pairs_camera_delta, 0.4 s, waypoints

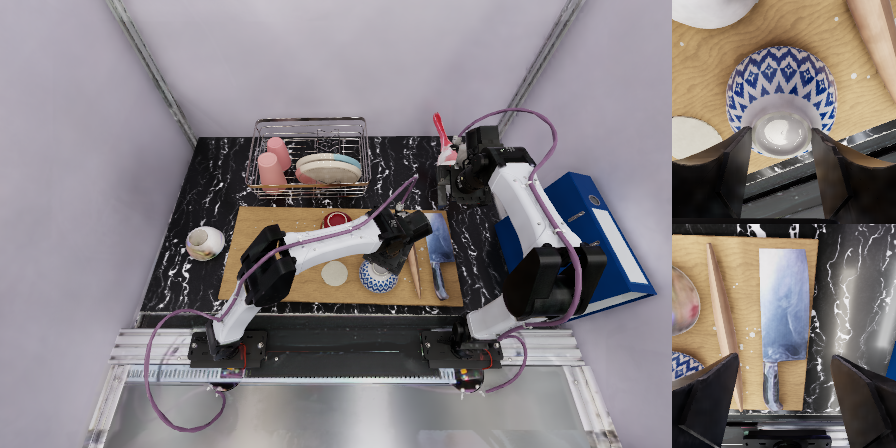R 319 -55 807, 1 12 99, 100 -1 -1, 77. L 129 110 824, 16 23 96, 87 43 -25, 49. Camera 854, -1 -51 -86

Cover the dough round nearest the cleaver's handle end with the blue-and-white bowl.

R: grip=+1 | L: position x=+0 y=+4 z=+6 rotation rx=-0.1 ry=+0.1 rz=+0.0 grip=-15
